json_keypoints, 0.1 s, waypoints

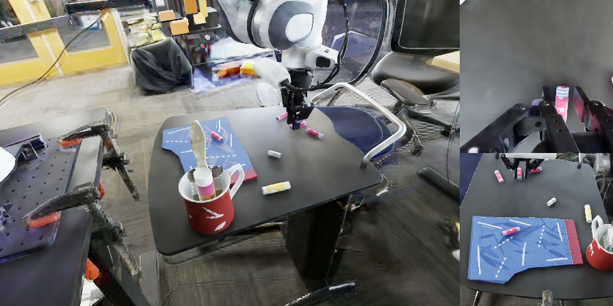R 682 111 21, -2 -1 -100, 0 100 -1, 27. Camera 355 -441 414, 18 77 -61, 95 -30 -9
{"arm": {"points": [684.9, 111.8, 141.1, 681.9, 87.3, 21.3, 681.9, 134.7, 20.9]}}

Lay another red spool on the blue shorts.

{"arm": {"points": [693.2, 113.6, 128.4, 692.3, 89.8, 8.4, 692.5, 137.0, 8.4]}}
